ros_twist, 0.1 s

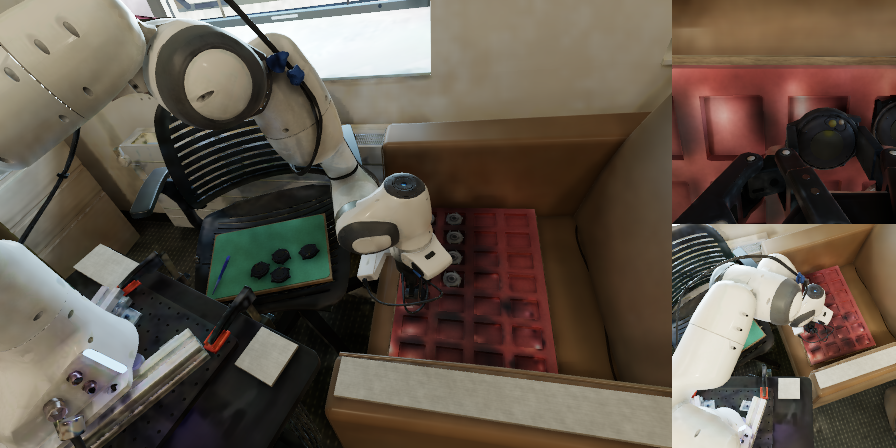R 490 -303 -252, 2 -1 -100, 95 32 2, 46. Camera 21 -546 545, 52 48 -71, 52 -83 -19

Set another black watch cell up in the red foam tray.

twist: {linear: {x: 0.001, y: 0.001, z: -0.031}, angular: {x: 0.00, y: 0.00, z: 0.00}}
gripper: {position: 0.006}
